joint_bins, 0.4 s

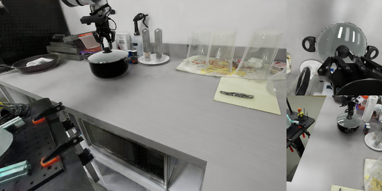R joints 22 34 12 -99 -10 131 4, 560 352 152, -3 -1 -100, -55 83 1, 46. Camera 192 -449 350, 51 67 -54, 76 -64 -8

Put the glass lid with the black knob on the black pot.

128 125 128 126 128 128 129 232
